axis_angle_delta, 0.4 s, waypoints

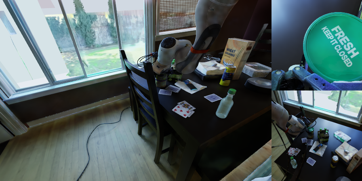R 717 -134 86, 51 -31 -80, -51 -86 0, 88. Camera 84 342 462, 78 -31 -54, -41 -91 -8

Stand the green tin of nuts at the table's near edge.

position: 0.9 -0.2 -0.3; rotation: 0.37 0.28 0.88 1.1; gripper: 8.8
